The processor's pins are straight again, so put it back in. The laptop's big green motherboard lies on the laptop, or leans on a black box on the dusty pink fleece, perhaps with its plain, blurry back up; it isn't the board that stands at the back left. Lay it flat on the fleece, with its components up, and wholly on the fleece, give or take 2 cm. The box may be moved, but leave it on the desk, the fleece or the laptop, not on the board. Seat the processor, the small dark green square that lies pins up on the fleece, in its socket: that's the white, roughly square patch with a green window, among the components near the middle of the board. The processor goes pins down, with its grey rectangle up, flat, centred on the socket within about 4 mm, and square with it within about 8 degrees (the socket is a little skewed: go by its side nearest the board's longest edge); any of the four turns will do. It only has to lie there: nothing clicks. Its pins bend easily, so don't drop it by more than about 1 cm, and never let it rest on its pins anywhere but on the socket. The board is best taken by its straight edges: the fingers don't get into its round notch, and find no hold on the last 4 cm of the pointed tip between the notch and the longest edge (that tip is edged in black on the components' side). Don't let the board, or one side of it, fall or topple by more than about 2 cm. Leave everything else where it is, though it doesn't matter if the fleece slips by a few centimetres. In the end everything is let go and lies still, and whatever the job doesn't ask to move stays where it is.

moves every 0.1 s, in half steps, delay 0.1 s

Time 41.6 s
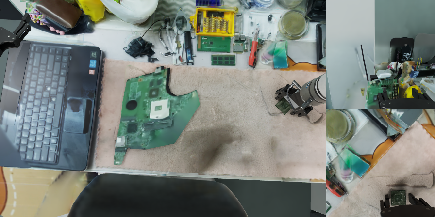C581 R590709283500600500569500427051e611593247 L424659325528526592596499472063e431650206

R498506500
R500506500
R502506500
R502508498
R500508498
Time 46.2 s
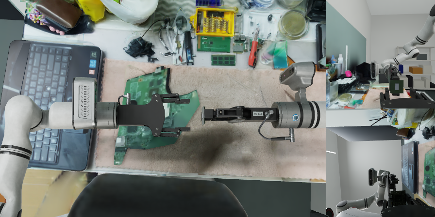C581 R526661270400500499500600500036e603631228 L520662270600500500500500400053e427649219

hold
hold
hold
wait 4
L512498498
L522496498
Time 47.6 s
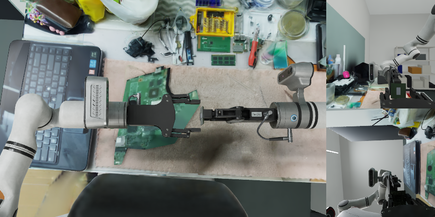C581 R526661270400500500500600500037e603631228 L525661269600500500500500400053e425648221

L516498501
L514500500e488494510
L506502499e483494509
hold
hold
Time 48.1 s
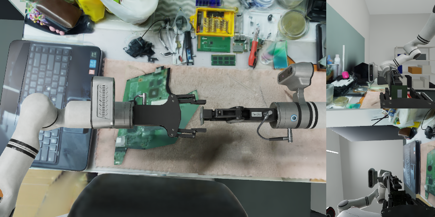C581 R526661270400500500500600500037e603631228 L527661270600500500500500400053e424648222

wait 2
L500500500500500500495
L500500500500500500495
L500500500500500500490
L500500500500500500490
L500500500500500500490
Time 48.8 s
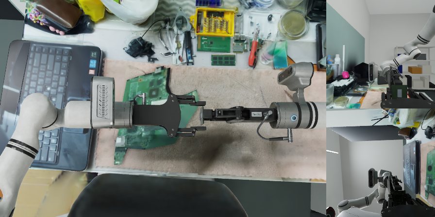C581 R526661270400500500500600500037e603631228 L527661269600500500500500400042e424648222

L500500500500500500490
L500500500500500500491
L500500500500500500493
L500500500500500500495
L500500500500500500495
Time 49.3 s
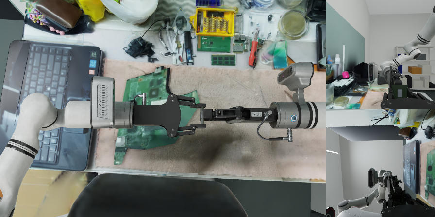C581 R526661270400500499500600500037e603631228 L527661270600500500500500400037e424648222

L500500500500500500505
hold
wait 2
R500500500500500500518
R500500500500500500518
R500500500500500500512
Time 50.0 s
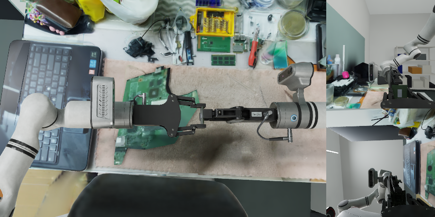C581 R526661270400500500500600500051e603631228 L527661270600500500500500400037e424648222

hold
hold
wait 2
R516500499499500496500
R533498501
R573496500500500490500 L487510504501500508500
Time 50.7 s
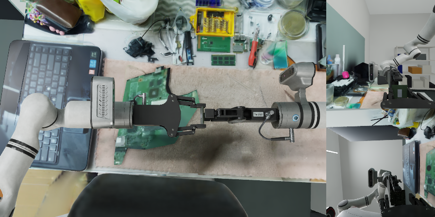C581 R529661270400501500501600500053e604629229 L527661270600500500500500400037e422647223

R602496501501500484500 L471520507503500518500
R616494503500500478500 L460532513504500536500e430466520
R613492499500500476500 L456540514504500550500e415452535
R587492500501498480500 L456544516507500556500
R560494498500498486500 L460544517508502558500
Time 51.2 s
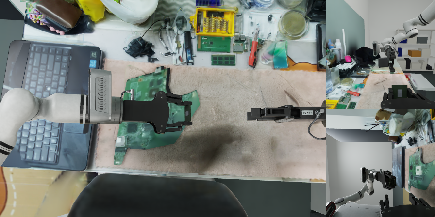C581 R555660270402518500518598500053e609620234 L518669272594533500500500400037e411639230

R528496497499498492500 L462544516510504557500
R508500499 L463544518511506555500
L463548518509506555500
R502504498 L465546520507506556500
R502504498 L468546517507508556500
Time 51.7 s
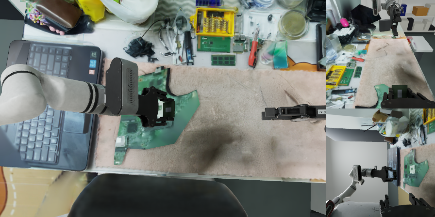C581 R558659270402520499520598500053e610617237 L508681276566575500498502400037e408624251

L472546517505508554500
L474548516505508554500e594470579
L478546516503508554500
L481544509503508554500
L483542509503508554500
